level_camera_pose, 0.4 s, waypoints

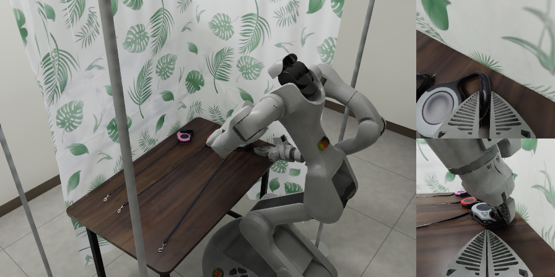R 253 1243 1710, -66 38 65, 70 0 72, 0. L 231 1256 1811, 4 85 53, 100 0 -7, 21. Camera 1283, 0 56 83, 100 0 0
R563811677434538565570500572000 L558814703504585553600500493021

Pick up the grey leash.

R561813682 L558814705502585553600500496035
